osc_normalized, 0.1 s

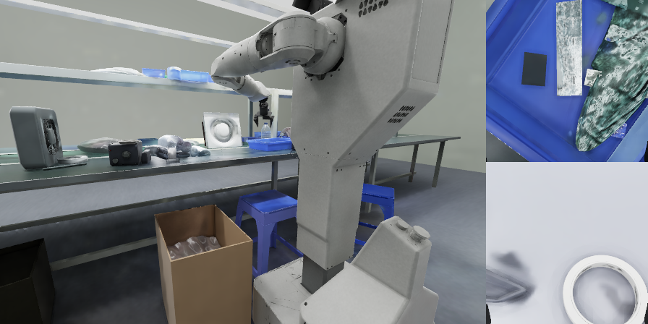R 945 -254 595, 83 9 -54, 11 -99 0, 89. L 709 -172 174, 33 -29 -90, -71 -70 -4, 90. Camera -498 652 206, 86 -47 -20, -48 -88 0

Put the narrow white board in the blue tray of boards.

done
